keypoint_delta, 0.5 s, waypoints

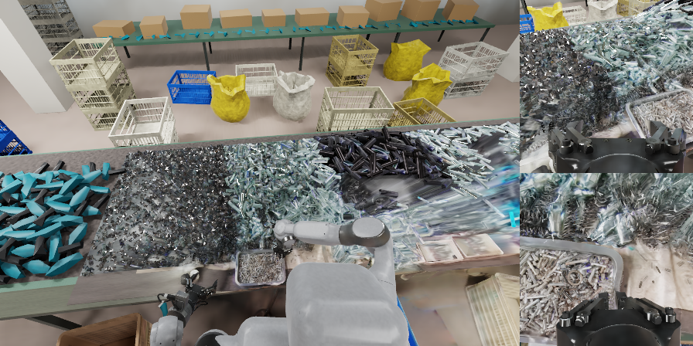R 100 1220 507, 0 100 0, 98 0 19, 9. L -237 1073 366, 24 56 79, 95 2 -30, 88. Camera 1264, -1 74 67, 100 1 0

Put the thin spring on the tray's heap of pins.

R444503495508500502490500499
